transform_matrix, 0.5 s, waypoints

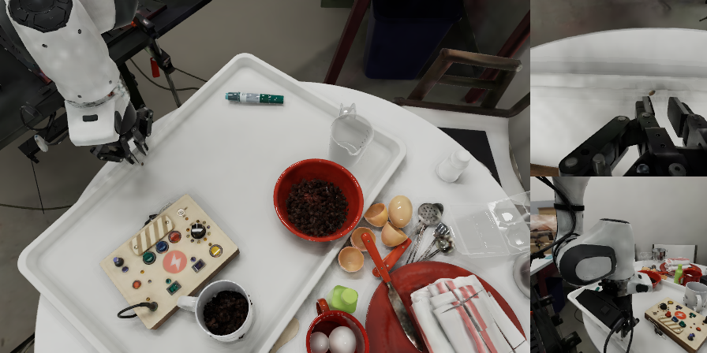R 346 -115 46, -1 1 -100, -6 100 1, 18. Camera 782 -222 659, -31 34 -89, 75 66 -1
matrix: -0.998 -0.060 -0.011 0.346 -0.060 0.998 0.005 -0.115 0.010 0.006 -1.000 0.046; gripper: 0.018

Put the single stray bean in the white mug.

matrix: -0.998 -0.063 -0.007 0.350 -0.063 0.998 -0.002 -0.116 0.007 -0.002 -1.000 0.022; gripper: 0.019
